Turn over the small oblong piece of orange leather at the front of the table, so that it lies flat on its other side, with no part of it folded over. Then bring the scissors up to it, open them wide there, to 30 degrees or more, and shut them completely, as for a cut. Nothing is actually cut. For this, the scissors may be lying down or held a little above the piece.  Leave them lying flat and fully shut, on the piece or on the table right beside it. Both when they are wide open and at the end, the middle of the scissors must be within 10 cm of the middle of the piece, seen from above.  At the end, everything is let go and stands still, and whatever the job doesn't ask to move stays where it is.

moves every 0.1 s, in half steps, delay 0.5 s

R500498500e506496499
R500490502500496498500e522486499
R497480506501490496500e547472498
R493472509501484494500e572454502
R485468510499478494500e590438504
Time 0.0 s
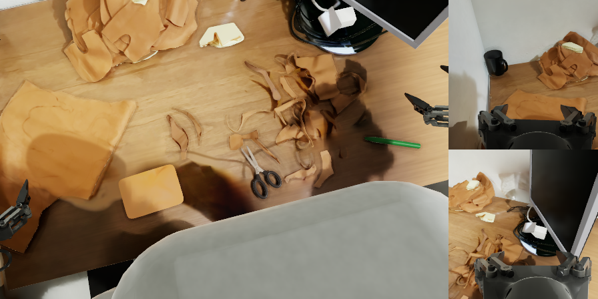C579 R590720323449556566580501560090e589696195 L398715278495558581600504503090e436675136

R474466511497474494500e605420512
R460466511495470495500e614402524
R444472509490468497500e616388538
R429480504486466500500e615376558
R409490498481464504500e606368579
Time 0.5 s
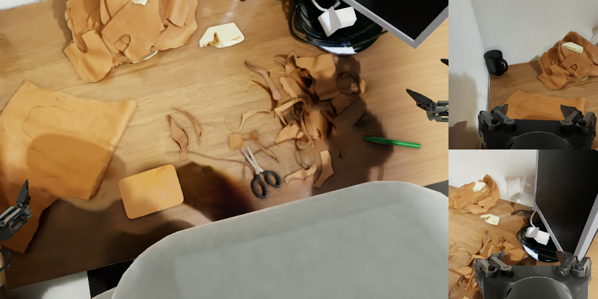C579 R588714325444556561574499568090e601688196 L398715278495558581600504503090e436675136

R394502490475464505500e593366601
R382516480469464506500e578370622
R373528469464466509500e558380641
R368542458460470511500e536394652
R368552446456474510500e515414659
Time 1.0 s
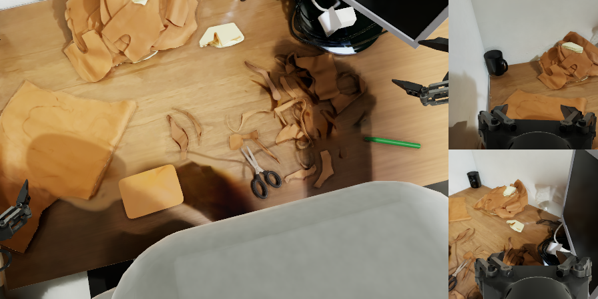C579 R574706327431557544556505583090e623666204 L398715278495558581600504503090e436675136

R370560434455478508500e496434663
R375564424453480508500e478454659
R382566417453484506500e465476651
R392566417455486504500e457494635
R405560414459488503500e454504619
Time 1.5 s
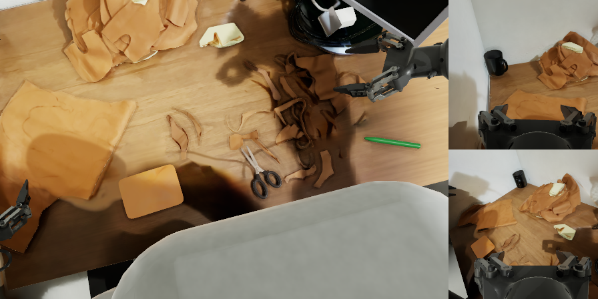C579 R544708321417555509532534588090e638639234 L398715278495558581600504503090e436675136

R422554423466492499500e455512597
R437544431472494498500e459516575
R455532445478494499500e468514554
R473520464488496498500e479510534
R488510484e490504515
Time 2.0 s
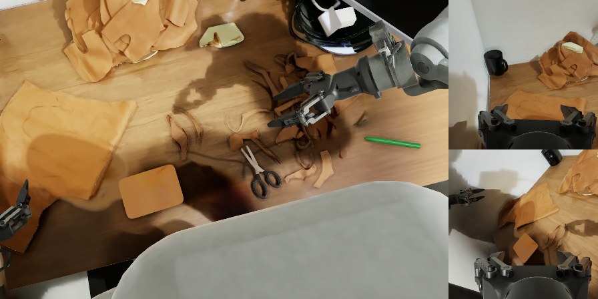C579 R515721304414546479519568571090e633630268 L398715278495558581600504503090e436675136

R497502494
hold
hold
hold
R471512492497504490489
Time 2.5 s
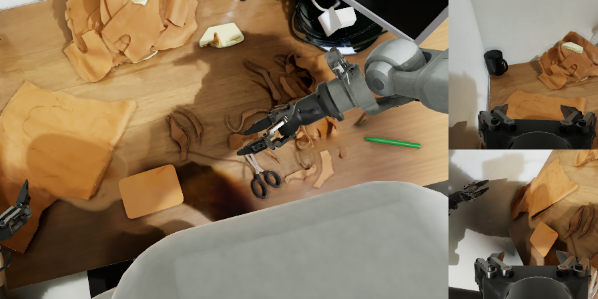C579 R503729292415542468517580558090e625633283 L398715278495558581600504503090e436675136

R442522484495508479489
R406526467492510471475
R386536460491512464481
R376538447489510462470
R376540445489510462479
R376544445491510462469
R377548443491510460479
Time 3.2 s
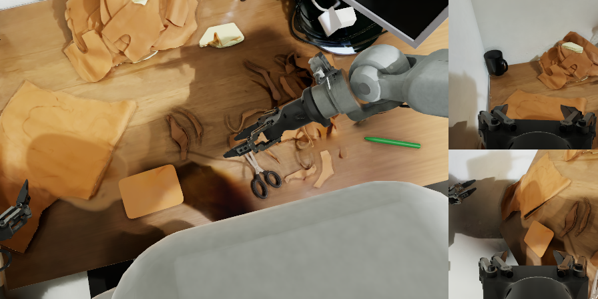C579 R496734291418551473531578554078e621634288 L398715278495558581600504503090e436675136

R377554443489510460481e302544578
R376558445489510462491
R396560451490510466495
R409560455492508469500
R442548468496504481500e418582481
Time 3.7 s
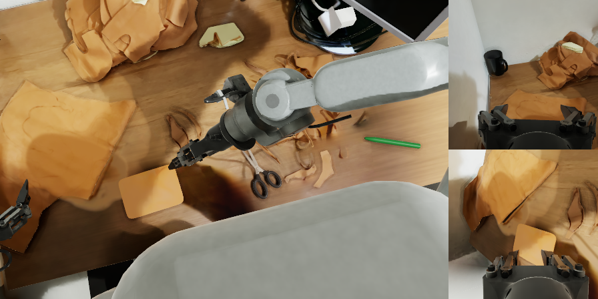C579 R467748283441578480569562537030e589641311 L398715278495558581600504503090e436675136

R459532476499500494500e469582474
R484520482
R493506493
hold
hold
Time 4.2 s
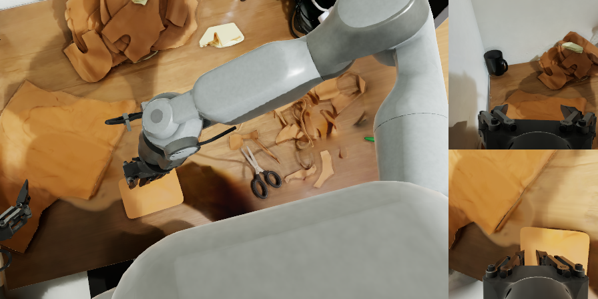C579 R447761275462590479587542527022e554651320 L398715278495558581600504503090e436675136

hold
R492512497
R486522496
R487526494e501550478
R493518495e511556475
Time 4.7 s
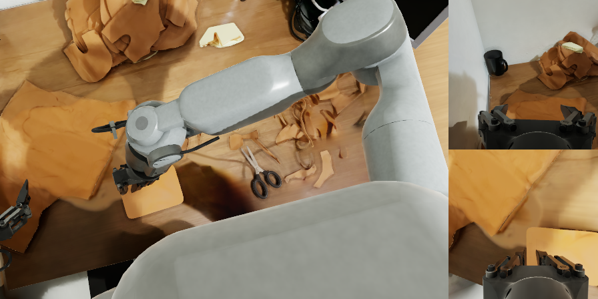C579 R443764273464591478587541526022e550661316 L398715278495558581600504503090e436675136

R493514491
R495512495
R494512497e509538479
R493510495e511544475
R497510494
R503514496498502500492
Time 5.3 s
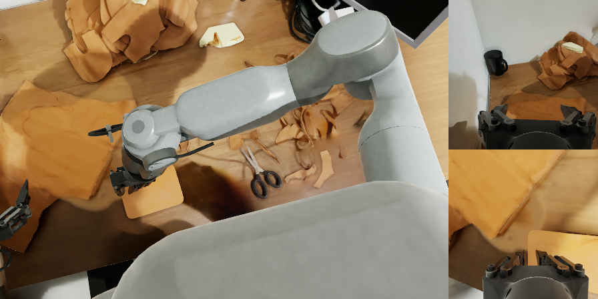C579 R441768272464591478587541526022e550668313 L398715278495558581600504503090e436675136

R505516497498500500492
R505516497500500500494e511532479
R506516497500500498485e511536477
R508516497498504498486
R510514499498502498492
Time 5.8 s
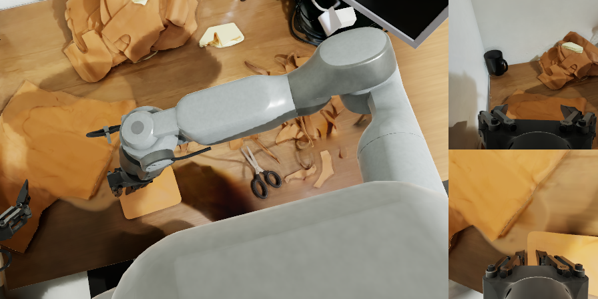C579 R439770272463590478587542526020e551674310 L398715278495558581600504503090e436675136

R510512499498500498492
R510512499501500496492
R510512499
R510512499
R510512499
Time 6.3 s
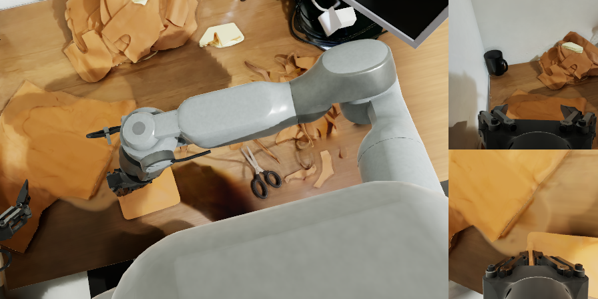C579 R438771272462590478587542526009e552678307 L398715278495558581600504503090e436675136

R510512499
R510512499
R510512499
R510512499
R510512499
